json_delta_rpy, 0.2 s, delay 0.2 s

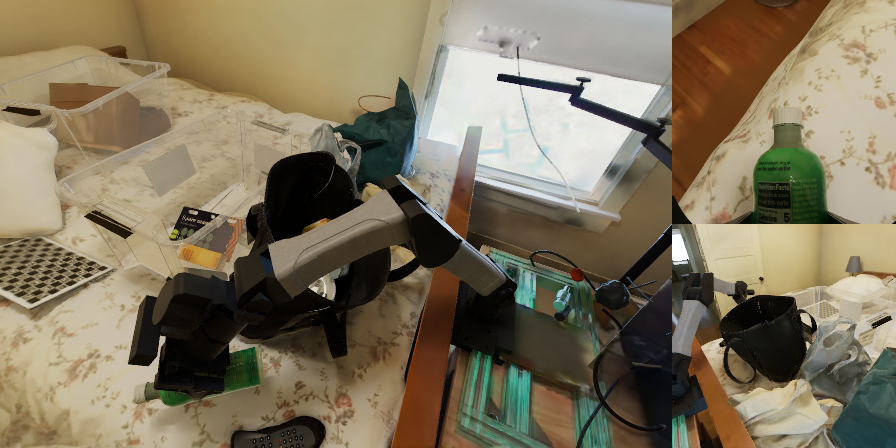R 424 402 108, 46 40 -79, 67 -74 2, 58. Camera 132 553 677, 31 -71 -63, -90 -44 6

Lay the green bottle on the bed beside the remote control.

{"arm": {"position": {"x": -1.9, "y": -2.0, "z": -17.6}, "rotation": {"roll": -0.6, "pitch": 0.7, "yaw": 0.1}, "grip": 0.23}}
